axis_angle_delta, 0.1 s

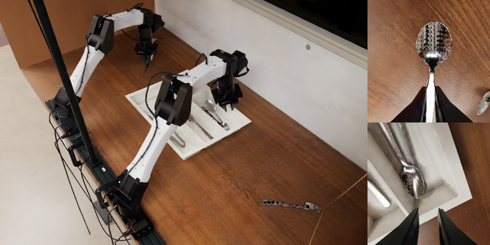R 503 -140 118, 20 0 -98, 88 -44 18, 21. L 463 390 53, -2 -1 -100, 73 -69 0, 10. Camera -195 -834 987, 41 59 -70, 81 -59 -1

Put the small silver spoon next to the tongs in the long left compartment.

right position: -0.9 -3.0 1.7; rotation: 0.23 0.07 -0.97 10.2; gripper: 2.1
left position: 0.9 -1.5 5.3; rotation: 0.24 -0.70 -0.67 7.9; gripper: 0.6
